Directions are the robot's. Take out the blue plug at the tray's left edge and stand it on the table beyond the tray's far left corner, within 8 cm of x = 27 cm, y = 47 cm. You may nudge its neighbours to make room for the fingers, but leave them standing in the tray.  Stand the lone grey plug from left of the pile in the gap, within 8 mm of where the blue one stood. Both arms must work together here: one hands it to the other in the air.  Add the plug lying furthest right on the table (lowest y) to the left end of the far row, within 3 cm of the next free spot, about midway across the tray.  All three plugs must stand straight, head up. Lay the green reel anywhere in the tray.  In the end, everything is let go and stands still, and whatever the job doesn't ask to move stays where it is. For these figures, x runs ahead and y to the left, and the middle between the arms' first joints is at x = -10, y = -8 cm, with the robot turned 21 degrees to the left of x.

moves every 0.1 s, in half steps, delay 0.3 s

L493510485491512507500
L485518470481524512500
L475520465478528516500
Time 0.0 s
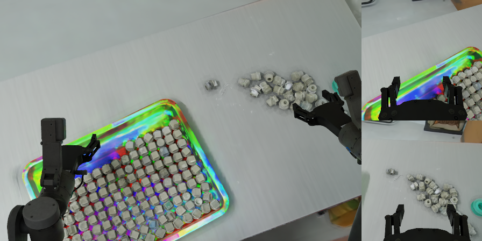C570 R574742355466559574591501541072e579734235 L440742335503559580600500497073e434731207

L473518469478528518500
L475520467476528518500
L477520468478528518500e396420512
R500500500500500500460 L475522465478530518460e400410515
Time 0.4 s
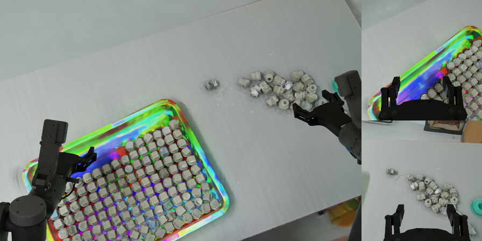C570 R574742355466559574591501541072e579734235 L439746329511570571598506480073e421725207

R500500500500500500460e510498497 L471522465478530520460
R500500500500500500471e512498497 L475520467478528518463
R500502498500500500490 L475520467478528518482
L475520467478528518493e447406533
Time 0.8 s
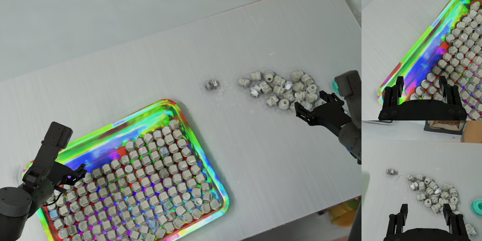C570 R574742355466559574591501541050e579734235 L435751321516582555590511458051e401710210

L473520467476528518500e456414536
L473522469476530518500
L475522471478530516500
L477522472478528516500
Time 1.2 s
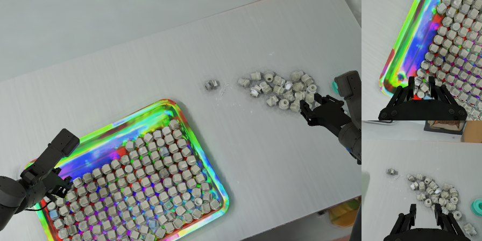C570 R574742355466559574591501541031e580734235 L431756313516591537578512438024e390694215

L476524474478528516500
L480526476479528514500
L482528476479528514500
L484530478481524512500
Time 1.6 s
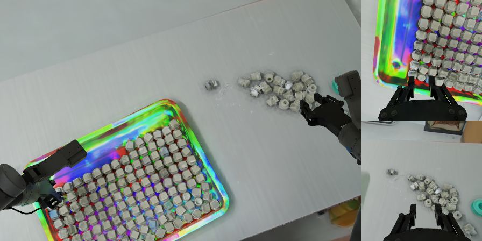C570 R574742355466558574591501541031e580734235 L426761306510598518561508421024e387685222

L488530483485518511500
L491522489491514507500
L495520493496508502500e499486512
L494518495e495484508
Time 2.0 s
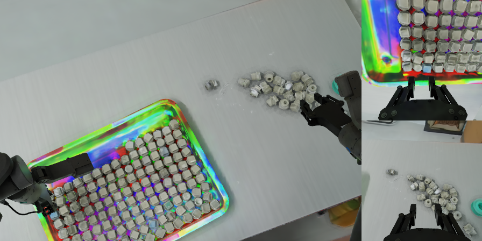C570 R574742355466558574591501541031e580734235 L422767301502600503545501411024e387684228

L488514497
L492512497
L492514497
L493516493
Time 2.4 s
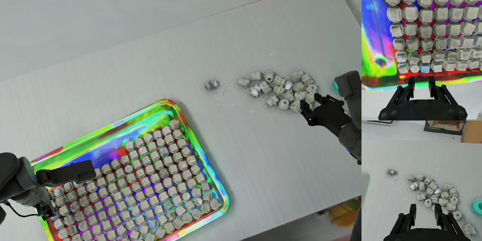C570 R574742355466558574591501541031e580734235 L422772299501600499540499408024e387683231

L495514493
L497512494
L496508496e498490504
L498504496e498490504
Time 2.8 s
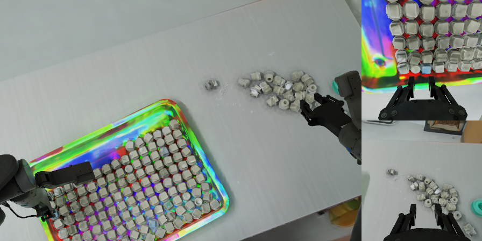C570 R574742355466558574591501541031e580734235 L420774299501600500540500408024e387683230

L494498501
L498500502
hold
hold
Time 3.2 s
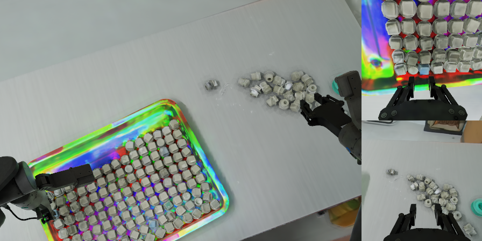C570 R574742355466558574591501541031e580734235 L420775298501600499540499409024e387682230

L495502508515500507500
L491504513529500515500
L498506496517500508500
L500508496517500508500
L495508508529498513500
L500508496517500508500
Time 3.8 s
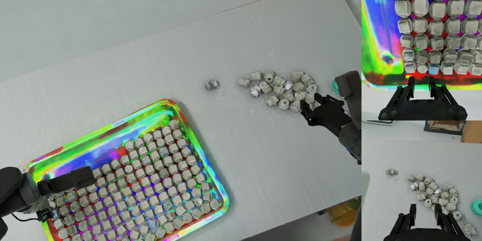C570 R574742355466558574591501541031e580734235 L419775301495599512540513409024e386682227

L501510492515500507500
L495508508527500513500
L500500500500500500500
L500500500500500500500
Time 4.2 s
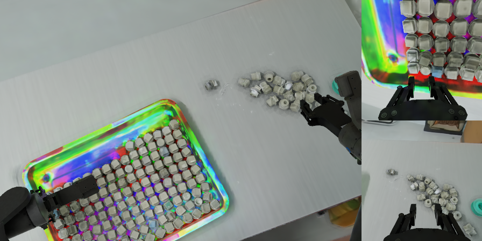C570 R574742355466558574591501541031e580734235 L418776303488595528539530413024e386681223

L492490521514500505500
L505506492
L501504494
hold
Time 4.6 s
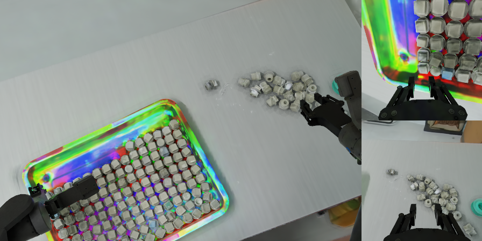C570 R574742355466558574591501541031e580734235 L417776305484592536537539416024e386682221

hold
L500506496504500502500
L500512496508500505500
L501516490510500505500
L503516490510500503500
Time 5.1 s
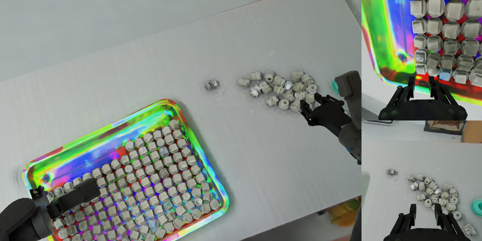C570 R574742355466558574591501541031e580734235 L417776305484591537537541416024e386682220

L503518488510500503500
L501512492508500503500
L503510492
L504506498
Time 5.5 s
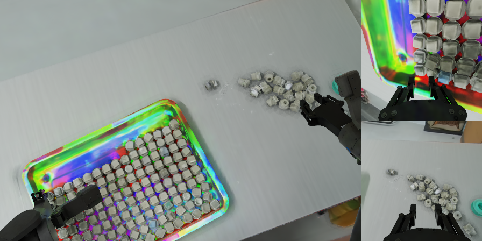C570 R574742355466558574591501541031e580734235 L417779304480587544535549420024e386683219

L502506500
L502508500
L502508500
L502508500
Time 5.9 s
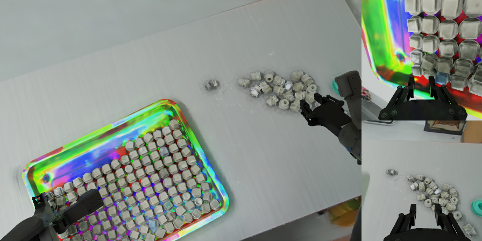C570 R574742355466558574591501541031e580734235 L417780303480586546535551421024e386684218

L502508500
L502508498
L502506498
L502506496
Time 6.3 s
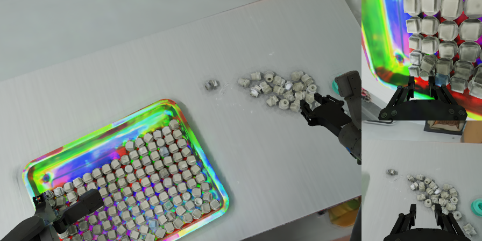C570 R574742355466558574591501541031e580734235 L416781303480586546535551421024e386684218

L502504498
hold
hold
hold
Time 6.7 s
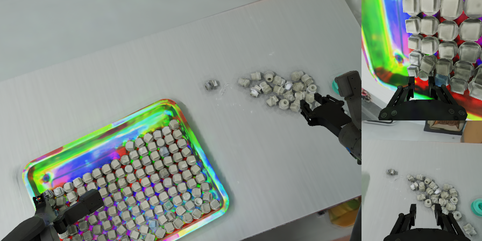C570 R574742355466558574591501541031e580734235 L416782303479586547535551421024e386685218

hold
L500494500
L500488500
L500482500
L498486504
L497492510
L496494516
L496494520
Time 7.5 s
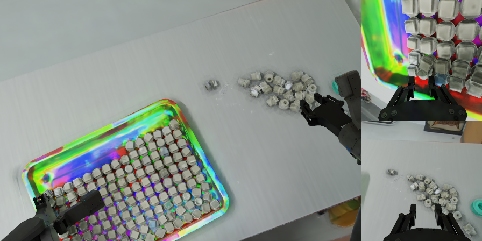C570 R574742355466558574591501541031e580734235 L417781303480586546535550421024e386684218

L497498512
L497500506
L498502504
L500504502
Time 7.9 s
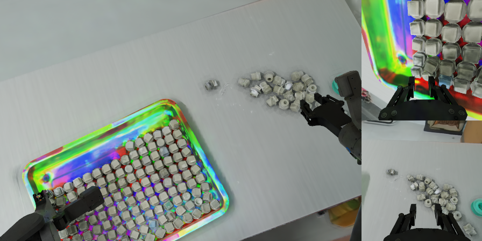C570 R574742355466558574591501541031e580734235 L417780305480586546535550421024e386684219

L500504502
L500504502
L498504502
L500506500
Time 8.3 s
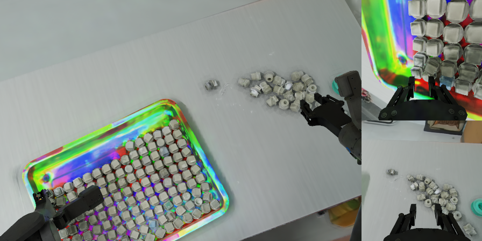C570 R574742355466558574591501541031e580734235 L417781305480586546535550421024e386685219

hold
hold
hold
hold
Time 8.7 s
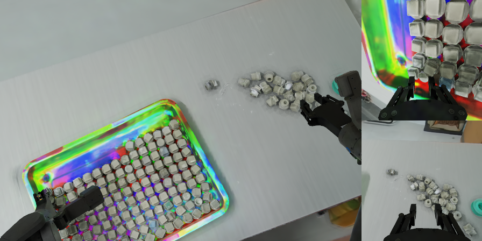C570 R574742355466558574591501541031e580734235 L417782305480586546535550421024e387685219

L498492502
L498488502
L498482502
L498484502
L500490496
L503496490
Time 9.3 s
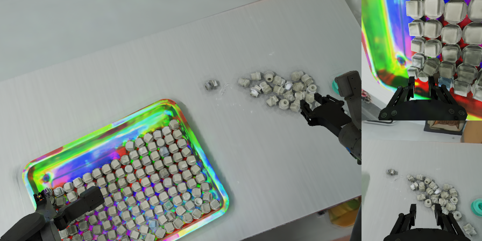C570 R574742355466558574591501541031e580734235 L417781305480586546535550421024e386685219

L503498486
L502500484
L501500488
L501498488
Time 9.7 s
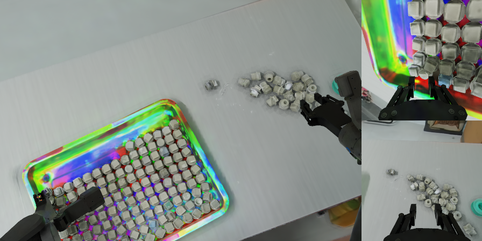C570 R574742355466558574591501541031e580734235 L417779304480586547535551421024e386684218

L501498486
L502498484
L504500484
L503500486
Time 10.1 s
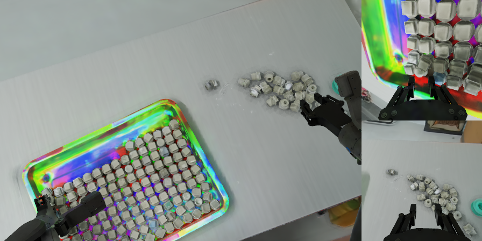C570 R574742355466558574591501541031e580734235 L418780301480586547535551421024e386683217

L501502492
L498502498
L496504500
L498504500
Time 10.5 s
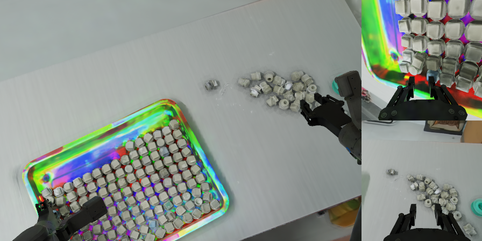C570 R574742355466558574591501541031e580734235 L419780299480586546535551421024e386683216

L500506500
L500506498
L498508498
L500500500
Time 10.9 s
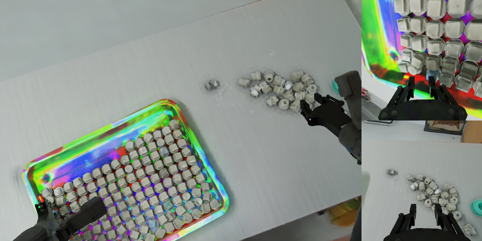C570 R574742355466558574591501541031e580734235 L419780299480586547535551421024e386683216

L500500500500500500500
L500498500
hold
hold
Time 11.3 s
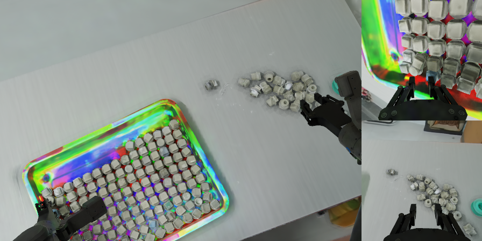C570 R574742355466558574591501541031e580734235 L419780300480586547535551422023e386683216

hold
L500502498
hold
L498502502
L498502504
L495502508
L495502508
L497496506
L500488502
L500492498484500494500
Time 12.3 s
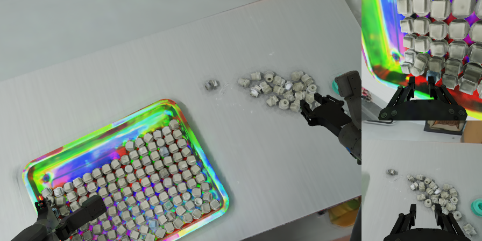C570 R574742355466558574591501541031e580734235 L418780300480586547535551422023e386683217

L502496496471500487500
L497492506471498487500
L499494508471498487500
L501496506471500487500
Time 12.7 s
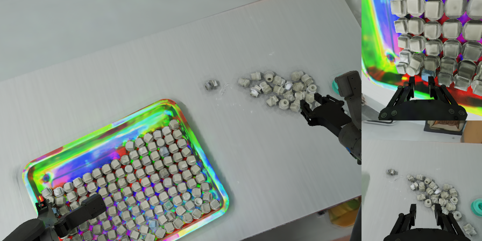C570 R574742355466558574591501541031e580734235 L419780299482589542536545418023e386683217

L499494506471500487500
L502496504469500485500
L501496506469500485500
L497496510485498493500
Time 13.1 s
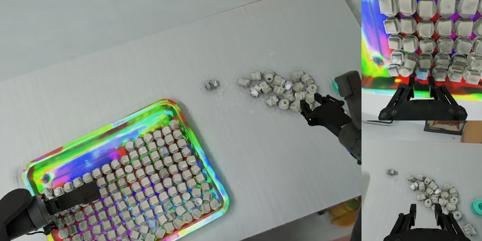C570 R574742355466558574591501541031e580734235 L420781297493599516540517410023e386683224

L495496512
L500498504
L500498504
L500498504
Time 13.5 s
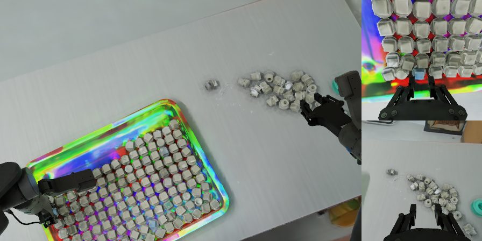C570 R574742355466558574591501541031e580734235 L420780296501600499541499409023e387684230

L500498504
L500500504
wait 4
R498500504e502500502
R491498509502500502500e501500506
R482496518503498506500e497500512
R473494530507498509500e494500518
R464490541509498511500e492500521
R455488546511498515500e489500527
